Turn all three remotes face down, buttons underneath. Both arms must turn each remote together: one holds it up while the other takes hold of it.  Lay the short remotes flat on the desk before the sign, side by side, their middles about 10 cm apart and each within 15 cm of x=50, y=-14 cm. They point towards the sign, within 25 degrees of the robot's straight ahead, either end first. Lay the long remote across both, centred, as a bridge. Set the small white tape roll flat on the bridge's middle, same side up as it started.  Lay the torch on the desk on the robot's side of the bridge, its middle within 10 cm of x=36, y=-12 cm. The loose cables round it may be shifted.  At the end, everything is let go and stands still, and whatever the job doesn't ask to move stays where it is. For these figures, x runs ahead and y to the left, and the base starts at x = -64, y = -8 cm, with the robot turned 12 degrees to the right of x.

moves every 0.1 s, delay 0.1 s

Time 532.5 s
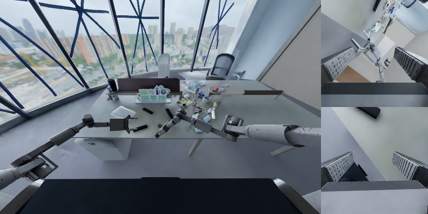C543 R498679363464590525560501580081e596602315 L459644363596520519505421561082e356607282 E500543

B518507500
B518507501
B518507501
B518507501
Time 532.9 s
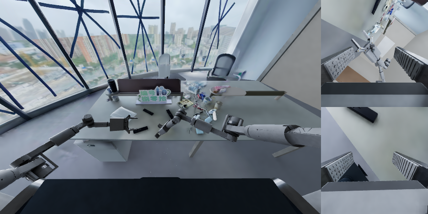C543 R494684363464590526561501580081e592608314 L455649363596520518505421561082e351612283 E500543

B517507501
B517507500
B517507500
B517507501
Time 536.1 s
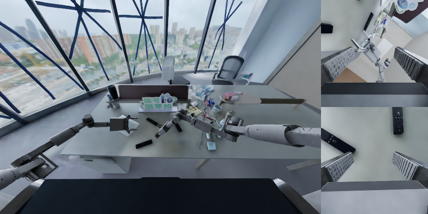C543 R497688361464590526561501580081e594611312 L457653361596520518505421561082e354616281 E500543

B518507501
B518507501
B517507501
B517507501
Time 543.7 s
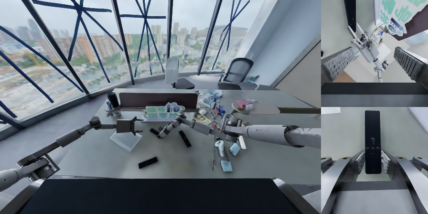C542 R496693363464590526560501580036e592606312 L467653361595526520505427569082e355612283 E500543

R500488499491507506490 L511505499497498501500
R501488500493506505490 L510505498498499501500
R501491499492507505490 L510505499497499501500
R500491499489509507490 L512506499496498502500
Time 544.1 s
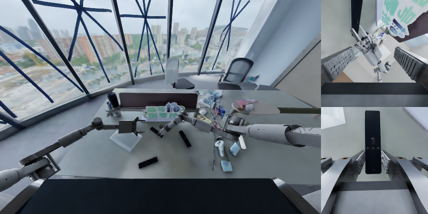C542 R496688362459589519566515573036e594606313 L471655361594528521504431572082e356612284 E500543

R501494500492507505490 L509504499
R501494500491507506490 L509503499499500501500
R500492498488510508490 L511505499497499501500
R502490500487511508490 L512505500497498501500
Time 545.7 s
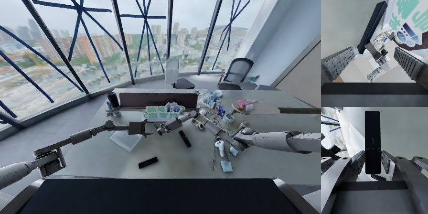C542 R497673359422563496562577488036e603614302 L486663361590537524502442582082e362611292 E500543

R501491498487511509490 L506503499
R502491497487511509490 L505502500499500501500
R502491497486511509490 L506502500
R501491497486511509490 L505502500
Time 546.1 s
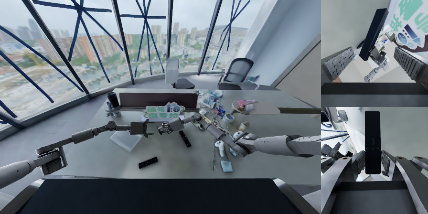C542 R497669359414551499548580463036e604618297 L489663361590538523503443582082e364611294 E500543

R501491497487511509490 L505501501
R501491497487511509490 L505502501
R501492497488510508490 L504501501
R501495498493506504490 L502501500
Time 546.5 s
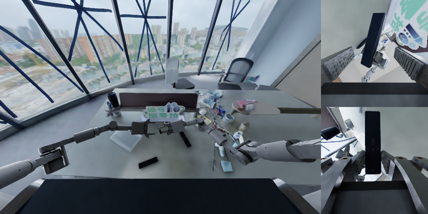C542 R498665357408540504530576442036e604622290 L490664361590538523503443582082e365611294 E500543

R501495498493505504490 L502501500
R501494498491507506490 L503501500
R500495498494505505490 L502500500
R501496498494505504490 L502500500
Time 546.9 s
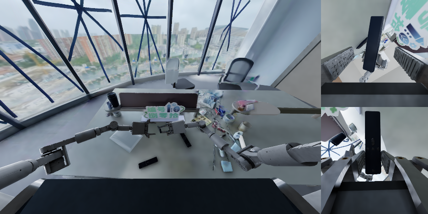C542 R498664356406534508520570432036e604624284 L491664361590538523503443582082e366612295 E500543

R501495499493506504490 L503501501
R500496498495504504490 L502501501
R500496498495504504490 L502500500
R501496499494505504490 L502500500
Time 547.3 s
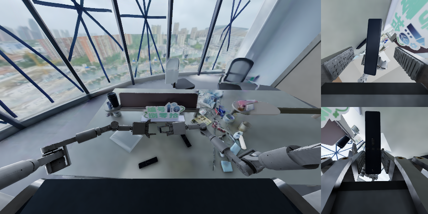C542 R498661356405529512511566425036e604626280 L492665362590538523503443582082e367612295 E500543

R501496499494505504490 L502501500
R500496499495504503490 L502501500
R500496498496503502490 L502501501
R501495498496503503490e506501494 L503500501
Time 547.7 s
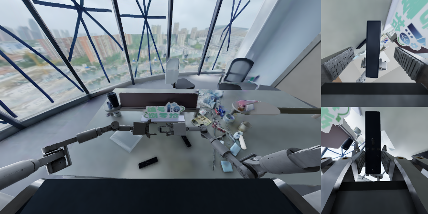C542 R498660356405526516503560420036e603627276 L493666362590538523503443582082e368612295 E500543

R501496498496503503490e506500494 L503500500
R501496498497502501490 L502501500
R501496498 L502501501
R501495498499501501490 L503501501
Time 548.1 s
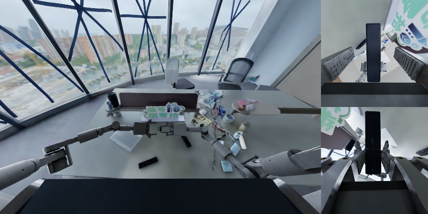C542 R498657355405524518498556417036e605627274 L494666362590538523503443582082e369612295 E500543

R501497499 L502500501
L501500500
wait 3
L502500500500499500460
L504501499500499500460
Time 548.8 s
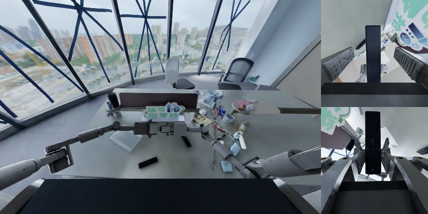C542 R499657355405523518498556417036e605627273 L494666363589538524502443582075e369613296 E500543

L504502498500500500460
L503501499500500500460
L501500499500500500465
L501500499500500500465
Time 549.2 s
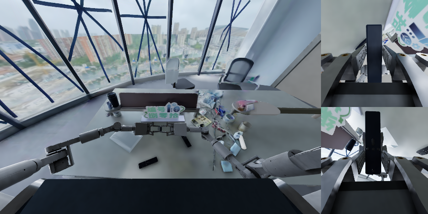C542 R499657355405524519498556417036e605627273 L496667362589538524502443582036e370613296 E500543

L500500500499500500465
hold
hold
hold
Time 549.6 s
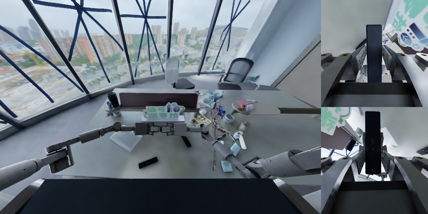C542 R499657355405524519498556417036e605627273 L496667362589538524502443582036e370613296 E500543

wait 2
R501499500500500500540
R503498499500500500540
R508498498500500500540 L495499498
R512499497500500500525 L489499496
R508500498500500500510 L493499497
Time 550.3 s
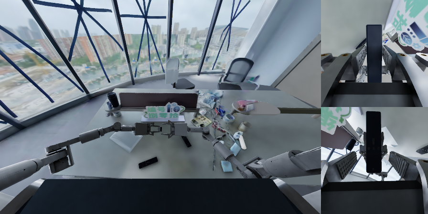C542 R501656354405523519497556417076e607627272 L495667360590538523503444583036e369612296 E500543

R508500496501500500500 L496506498502502503490
R511499494502501500500 L498511498504504507490
R509500496 L499507499502503505490
R508501496504500499500 L500505499503505508490
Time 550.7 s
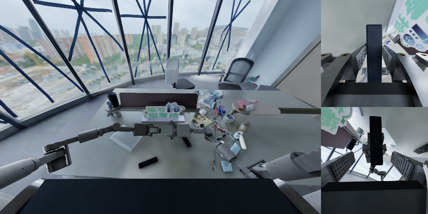C542 R505656352405523520497557418077e609628269 L494670359588543521509442581036e368610299 E500543

R511501494508500498500 L501508499506508514490
R508501496505501499500 L501504500505507510490
R508502495504501499500 L501504500505507509490
R510501493507500499500 L501507500506508513490
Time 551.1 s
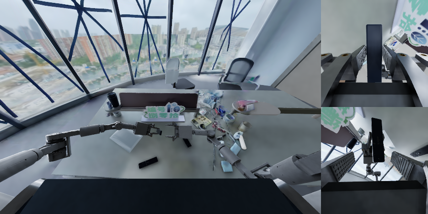C542 R508656351405523522498564424077e611628265 L494673359582555516526439575036e368603308 E500543

R507501494505500499500 L502504500504505509490
R508502495504501499500 L503504500505506509490
R510502493507501499500 L502508499506508513490
R507502495505500499500 L503502501504505508490
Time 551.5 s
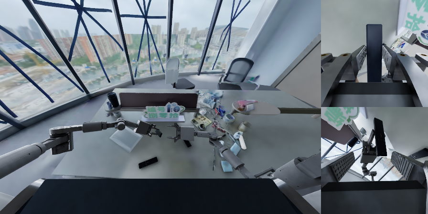C542 R512657348406522525498572430077e613628260 L493677359572568513544440567036e372599313 E500543

R507502494504500499500 L503503501504506509490
R510502493507501498500 L502507500506508513490
R507502495505501499500 L503502501504505508490
R507503494504501499500 L503503500504506509490
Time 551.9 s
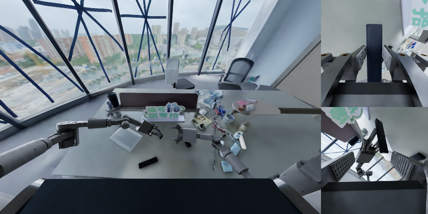C542 R515658345406522527499576436077e614629255 L494678360564576512557442558036e378596319 E500543

R509502492507500499500 L502507500506508513490
R507501494505500499500 L504503501504505508490
R507503494504501499500 L504503500504506509490
R509502492507501499500 L502507500506508514490
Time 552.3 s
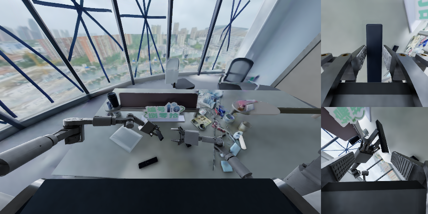C542 R518659343407521529501582443077e615629250 L494681360552585512571450549036e385594323 E500543

R507502494504500499500 L504503500504506508490
R507503494504500499500 L504503500504506508490
R509503492507501499500 L501507500506508514490
R506502495504501499500 L503504500504506509490
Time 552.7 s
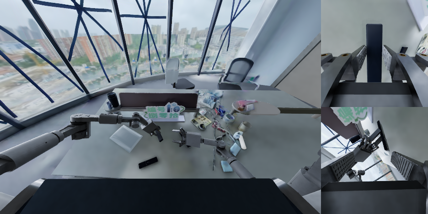C542 R522660340407520532502587451077e615628246 L495684359537592514584461537036e396590326 E500543

R504502496 L505503500504506508490
R505501496 L502507500506508513490
R503501497 L503507500508510516490
L504507500508510516490
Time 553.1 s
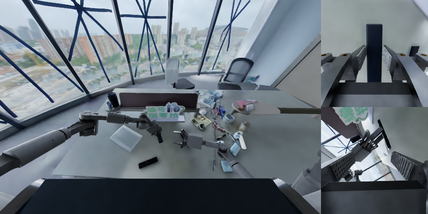C542 R523660339408520533502587451077e615628243 L495687359523596518593473525036e408588327 E500543

L504508501507510515490
L504508500506510515490
L502504500504505509490
L503503499503504507490
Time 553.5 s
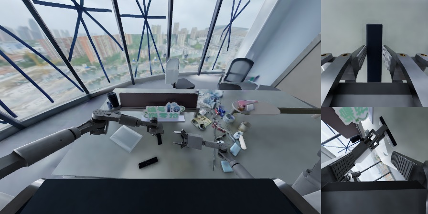C542 R523660339408520533502587451077e615628243 L497690359507597524599490511036e423586326 E500543

L501506500504505509490
L502504500503504506490
L502503499502503503490
L501504500e509496499
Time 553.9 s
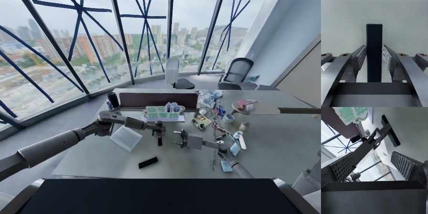C542 R523661339408520533502587451077e615628243 L496692359500596528600498507036e430586324 E500543

L501504500500501502490e508495500
L500503501
L501504501
Re505499501 L501504500
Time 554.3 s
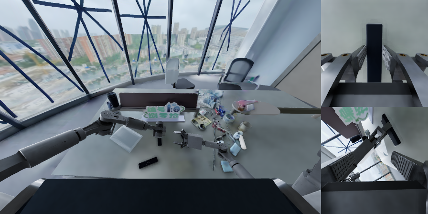C542 R523660339408520533502587451077e615628243 L496693360498596529600500506036e432585323 E500543

Re505499501 L501504499
L500504500
L500504500
L500504500
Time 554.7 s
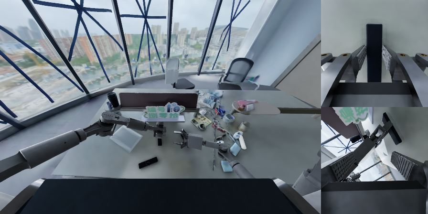C542 R523661339408520533501587451077e616628243 L497695360498596529600500506036e433586322 E500543

L500504500e503496501
L500505500e503496501
L500504501
L500504500
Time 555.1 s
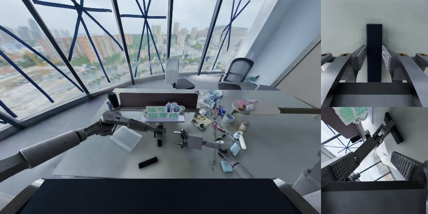C542 R523661339408520533502587451077e616628243 L497697360498596529600500505036e434586322 E500543

hold
hold
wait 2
L500498500500500500540
L500496500500500500540
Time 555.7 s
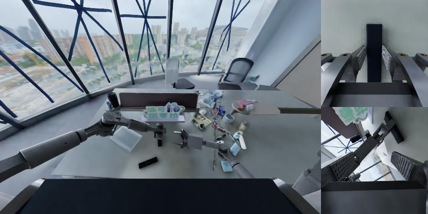C542 R523661339408520533502587451077e616628243 L497698360498596529600500506036e434586322 E500543

L499492499500500500540
L499488497500500499525
L498486497501500499510
L498489498
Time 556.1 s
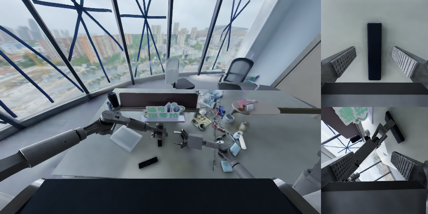C542 R523661339408520533502587451077e616628243 L496693358499596529600500505078e432584324 E500543

L497491495
L496490492500501500500
L496490491500503500500e491490509
L496493494e494491508
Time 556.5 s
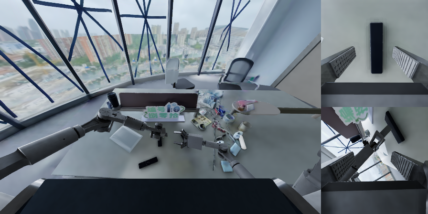C542 R523661339408520533502587451077e616628243 L495690355500596529600499503078e429582327 E500543

L495494494502504499500
L494494491502507499500
L493494489502508499500
L494494489502508499500
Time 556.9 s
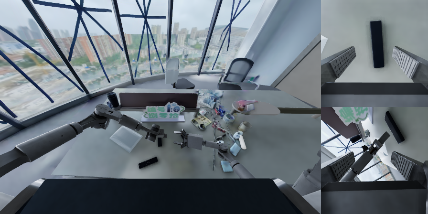C542 R523661339408520533502587451077e616628243 L494687351504595532600498494078e424579329 E500543

L495496492501506499500
L495496492501506499500
L494496490502508499500
L493496489502509498500
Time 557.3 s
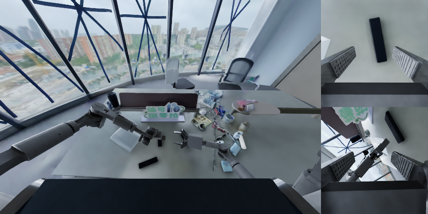C542 R523661339408520533502587451077e616628243 L492685347509594533598497483078e418579331 E500543

L494497491502506499500
L494498491502506499500
L495498488502508498500
L492498488502509499500
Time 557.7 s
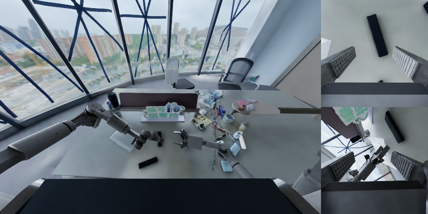C542 R523661339408520533502587451077e616628243 L489684343515592535596495471078e412579332 E500543

L494498490501507499500
L494499491501507499500
L493499489502508499500
L492499487502508499500
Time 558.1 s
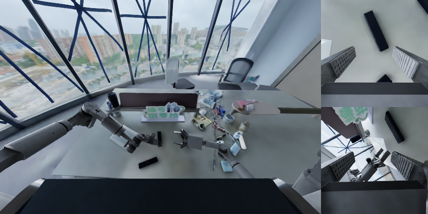C542 R523661339408520533502587451077e616628243 L487683339521591535592494461078e407579333 E500543

L494499490501506499500
L495499491502507499500
L494499489502509499500
L492501487502509499500e481508495
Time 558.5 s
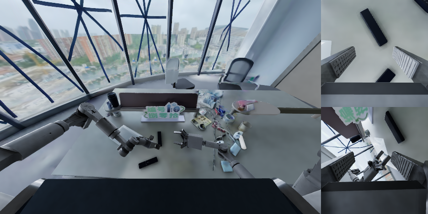C542 R523661339408520533502587451077e616628243 L485683334527590535586494450078e401581332 E500543

L494500491502506499500e483509495
L494501489501506499500
L494500488502508499500
L493501487502509499500
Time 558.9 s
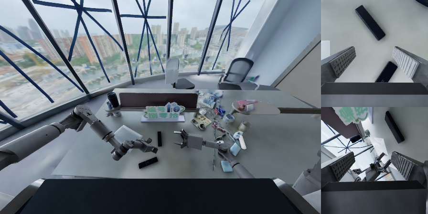C542 R523661339408520533502587451077e616628243 L483683330532588535580494440078e395583331 E500543

L494501490501507499500
L494501491501506499500e482508493
L493501489502508499500e479510491
L492502486502508499500
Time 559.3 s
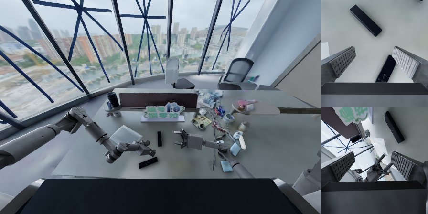C542 R523661339408520533502587451077e616628243 L480683325538587533572495431078e388585329 E500543

L494502490501506499500
L494502490501507499500
L493502489502508499500
L492503487502509499500e479507490
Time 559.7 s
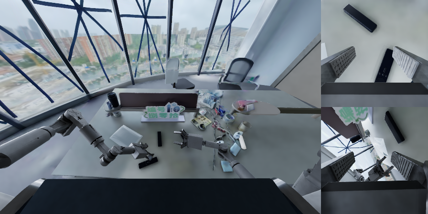C542 R523661339408520533502587451077e616628243 L478684320543585531564495423078e382586327 E500543

L494502490502507499500e481507490
L494503490501506499500
L494503489502508499500
L492503488502508499500
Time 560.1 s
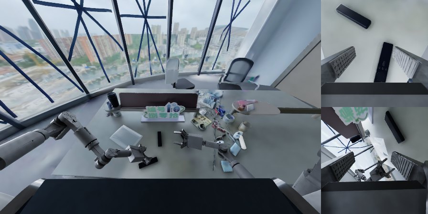C542 R523661339408520533502587451077e616628243 L476685316548583528554497416078e376588324 E500543

L494503490501506499500
L494504491501507499500e483505490
L494505490502508499500e481505488
L492506489502507498500
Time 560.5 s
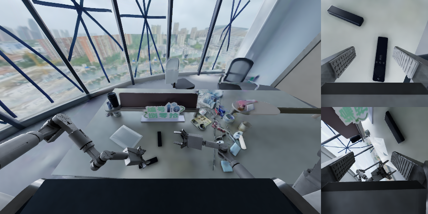C542 R523661339408520532502587451077e616628243 L473686311552582524544498410078e370589321 E500543

L494504490502507499500
L494505492501505500500
L496505493501504499500
L496505494501504499500
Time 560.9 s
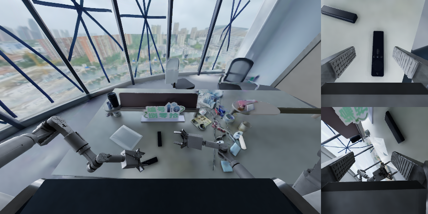C542 R523661339408520533502587451077e616628243 L471688307556580521536499407078e365590318 E500543

L496505493501503500500
L497503496
L498504496e494505492
L498504497e493505491
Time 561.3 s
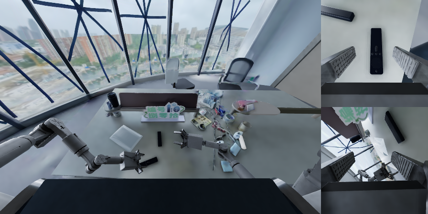C542 R523661339408520533502587451077e616628243 L470691305556580520533500406078e363591316 E500543

L498505496499501500500
L499504497
L498503498
L498503497e495505492
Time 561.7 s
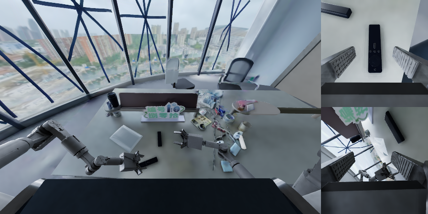C542 R523661339408520533502587451077e616628243 L469692304557580519532500405078e362593314 E500543

L499504497e495506492
L499504498
L499502498
L499502499
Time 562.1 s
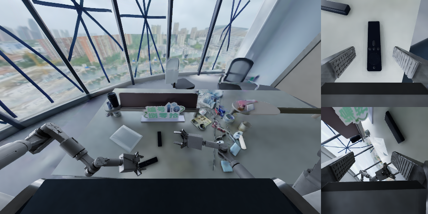C542 R523661339408520533502587451077e616628243 L468694303556580519532500405078e361594312 E500543

L499503499
L499504499
L500505499
L500505500
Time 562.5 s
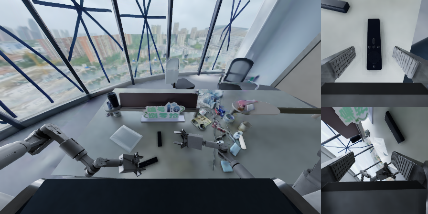C542 R523661339408520533502587451077e616628243 L468696303556580519532500405078e360595311 E500543

L500504499
Le497503494
Le497502495
hold
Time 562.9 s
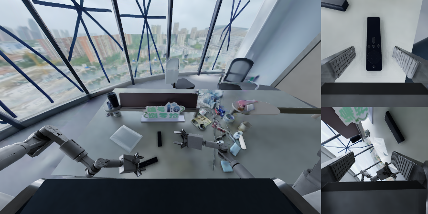C542 R523661339408520533502587451077e616628243 L468696303556580519532500405078e360596310 E500543

hold
hold
L500502501500499500460
L500505502500499500460
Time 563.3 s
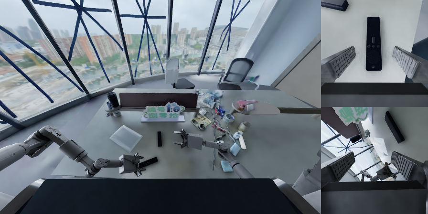C542 R523661339408520533502587451077e616628243 L468697303556580520533500405071e360597309 E500543

L501504501500499500460
L500501501500500500460
L501499500500500499465
L500499500500500500465
